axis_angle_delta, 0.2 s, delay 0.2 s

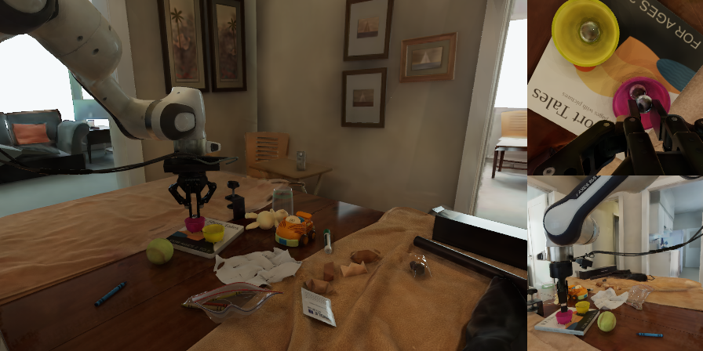R 619 313 73, 0 0 -100, -84 54 0, 18. Camera 207 -453 415, 64 72 -26, 75 -66 -1

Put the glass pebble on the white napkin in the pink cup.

position: 0.0 0.0 -0.6; rotation: -0.33 0.39 -0.86 0.1; gripper: 0.0
